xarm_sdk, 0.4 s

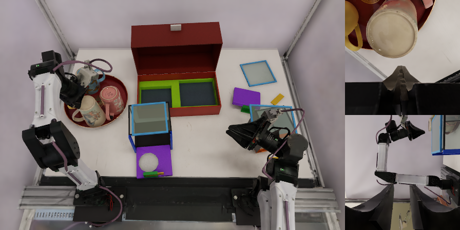R 170 -174 272, 59 81 4, -3 7 -100, 26. L 317 394 182, 26 -17 -95, -64 -77 -3, 0. Camera -174 9 981, 49 2 -87, 1 -100 -1
right.set_servo_cartesian([170.1, -174.0, 271.6, -87.7, 4.0, -35.7])
right.set_gripper_position(251)
left.set_servo_cartesian([316.6, 394.3, 181.5, -177.9, -18.0, -40.2])
left.set_gripper_position(0)

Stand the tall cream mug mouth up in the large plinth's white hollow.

right.set_servo_cartesian([175.2, -176.7, 282.3, -87.2, 3.6, -37.0])
right.set_gripper_position(254)
left.set_servo_cartesian([335.2, 392.3, 171.3, -180.2, -19.9, -31.8])
